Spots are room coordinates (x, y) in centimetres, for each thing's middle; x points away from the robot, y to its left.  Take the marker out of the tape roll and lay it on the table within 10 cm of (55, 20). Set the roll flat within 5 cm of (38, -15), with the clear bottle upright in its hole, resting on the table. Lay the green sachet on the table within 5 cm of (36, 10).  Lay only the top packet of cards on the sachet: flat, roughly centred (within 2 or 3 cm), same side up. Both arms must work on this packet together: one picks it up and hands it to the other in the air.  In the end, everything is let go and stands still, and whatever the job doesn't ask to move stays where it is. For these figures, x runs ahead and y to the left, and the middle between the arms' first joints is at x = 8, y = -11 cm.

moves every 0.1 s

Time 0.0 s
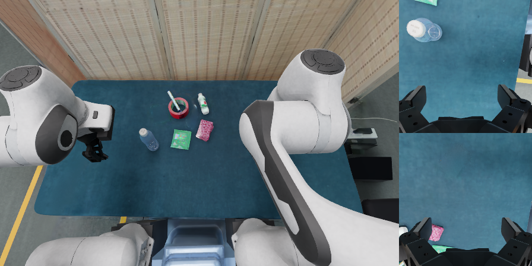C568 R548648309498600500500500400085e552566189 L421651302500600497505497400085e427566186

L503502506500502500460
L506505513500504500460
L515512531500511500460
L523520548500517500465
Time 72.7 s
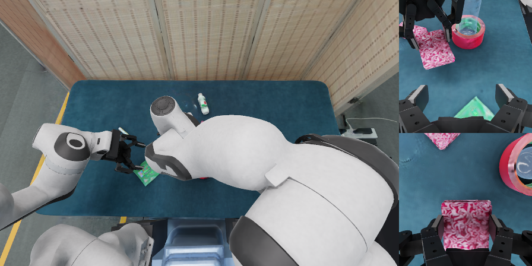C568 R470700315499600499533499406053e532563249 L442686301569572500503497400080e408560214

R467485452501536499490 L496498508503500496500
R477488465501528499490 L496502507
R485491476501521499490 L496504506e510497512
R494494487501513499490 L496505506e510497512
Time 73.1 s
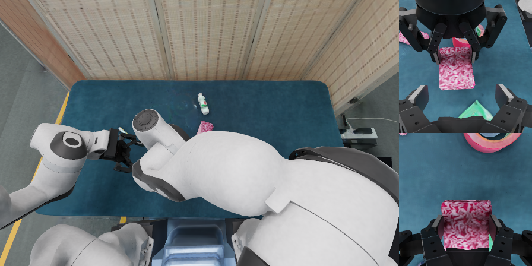C568 R462697305499600499508499400053e532562245 L442685302571570500503498400080e408560214

R499496494501508499490 L495505506
R501497497501505500490 L495505504
R501497498501504500490 L496504503
R501497498 L498503502
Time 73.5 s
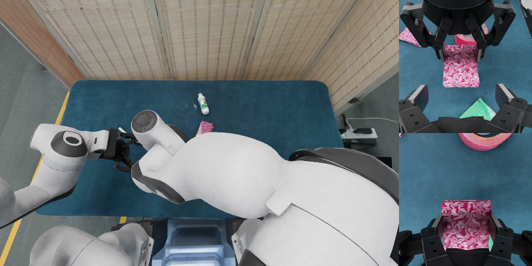C568 R462697304500600499504499400053e532562244 L441686303571570502503499400080e410559217

R501497498
R501498498
R501498499
L500498499
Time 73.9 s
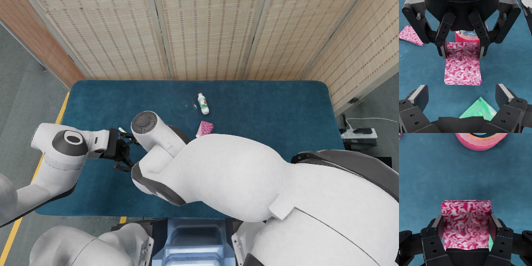C568 R462696303499600500502500400053e532561243 L441686303571571501502499400080e410559218

L500498499
L500498499
L501498499
L501498499
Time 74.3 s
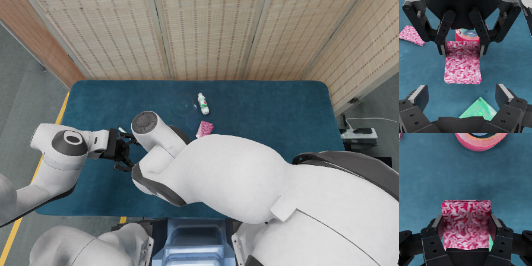C568 R462696304499600500501500400053e533561243 L441686303571571501503499400080e410559218

L501498499
L501498500
hold
hold
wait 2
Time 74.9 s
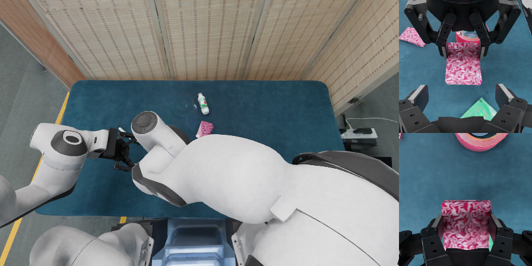C568 R462696304499600500502500400053e533561243 L441686304571570502503500400080e410559217

L500501498
L500501498
L507506498
L513510499
L520515500
L523519502
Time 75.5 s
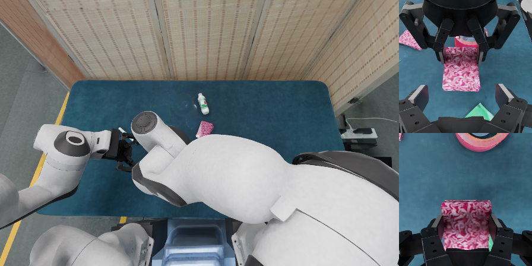C568 R462696304500600500502500400053e533561243 L445686303572569501503499400080e410559218

L521522503501501502500
L513521503501501503500
L508520503501501504500
L505519504501500504500
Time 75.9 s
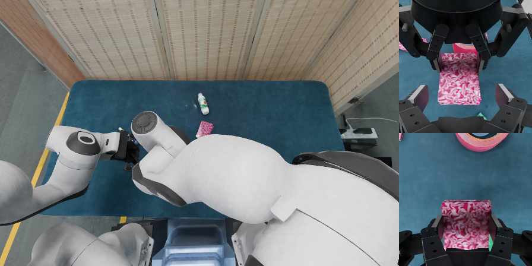C568 R462696304500600500502500400053e533561243 L450689302573569500502499400080e412559222

L505518505501500503500
L504517504501500503500
L504517504501500503500
L504517505501500504500
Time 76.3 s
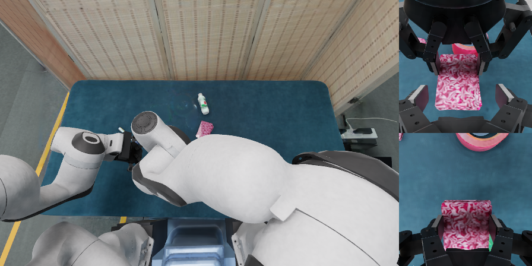C568 R462696304499600500502500400053e533561243 L452691302573568500502499400080e413559225

L504517505501500504500
L503516505501500504500
L501514505501500504500
L498512506501500504500
